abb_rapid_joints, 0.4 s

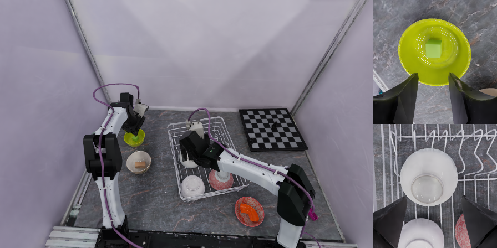R joints 54 107 88 -29 32 28, 342 36 165, 76 14 -64, 22 -98 4, 74. L joints 5 124 108 -51 2 29, 485 360 98, 39 -1 -92, -38 -91 -15, 40. Camera -120 47 885, 65 3 -76, 5 -100 0
T_ROB_R: MoveAbsJ [53.7,107.4,88.0,-29.4,32.4,27.8], vmax, fine, tool0;
T_ROB_R: g_MoveTo 73.9;
T_ROB_L: MoveAbsJ [5.2,123.8,107.7,-50.9,2.0,28.8], vmax, fine, tool0;
T_ROB_L: g_MoveTo 39.6;

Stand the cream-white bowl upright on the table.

T_ROB_R: MoveAbsJ [54.5,109.1,87.5,-26.2,35.2,28.8], vmax, fine, tool0;
T_ROB_R: g_MoveTo 74.8;
T_ROB_L: MoveAbsJ [4.0,86.0,73.4,-43.3,7.5,16.8], vmax, fine, tool0;
T_ROB_L: g_MoveTo 40.4;
